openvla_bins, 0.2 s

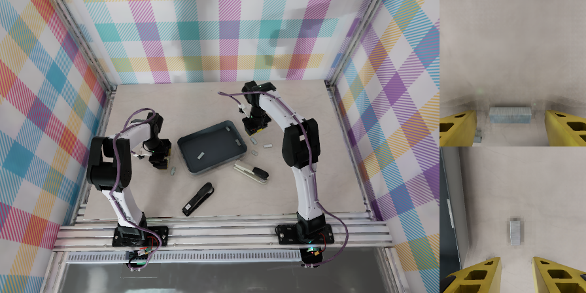R 151 -64 1050, 2 51 86, 87 -44 24, 23. L -230 58 1050, 19 52 84, 8 -86 51, 53. Camera 951, -1 -50 -87

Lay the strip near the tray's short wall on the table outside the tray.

128 128 128 128 128 128 63 128 122 117 128 128 129 148
